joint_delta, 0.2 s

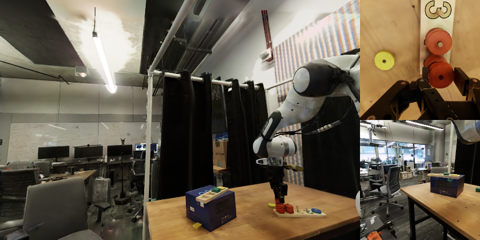R joints -26 8 -4 -125 2 134 -90, 480 -268 74, 0 0 -100, -86 51 0, 36. Camera -57 508 389, 90 -40 15, -40 -92 -5

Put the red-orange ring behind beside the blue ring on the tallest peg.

R500502500500500502500464
